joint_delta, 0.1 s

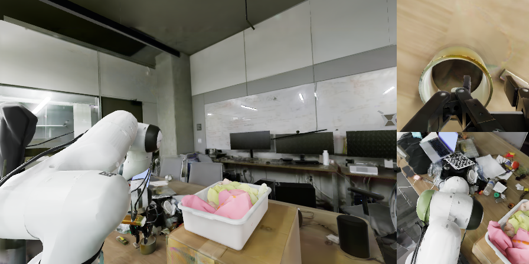R joints 30 54 12 -103 -25 154 40, 448 428 42, -1 -1 -100, -36 93 0, 45. Camera -89 -382 616, 81 58 1, 58 -81 -6

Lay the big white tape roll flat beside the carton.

R502513498510498504497499
